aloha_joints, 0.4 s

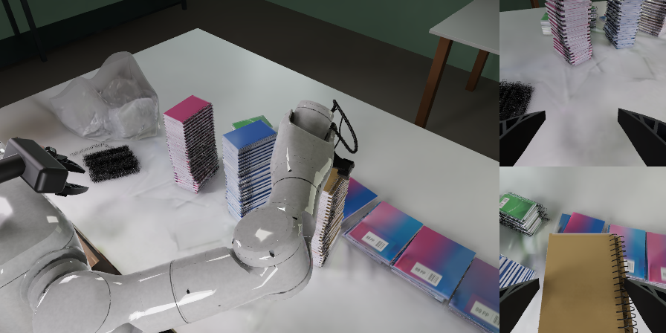R joints 18 -55 -19 -69 131 51 -31, 641 -172 304, 54 12 -83, 22 -98 0, 89. L joints 122 -79 -153 -121 2 29 -84, 258 408 154, 75 -33 -58, -40 -92 0, 90. Camera -70 -608 1038, 54 52 -66, 70 -72 -1
[2.131, -1.378, -2.664, -2.113, 0.029, 0.505, -1.458, 1.00, 0.313, -0.951, -0.324, -1.210, 2.286, 0.887, -0.544, 0.99]

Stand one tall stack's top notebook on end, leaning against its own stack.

[2.131, -1.378, -2.664, -2.113, 0.029, 0.505, -1.458, 1.00, 0.356, -0.965, -0.406, -1.212, 2.313, 0.853, -0.508, 0.91]
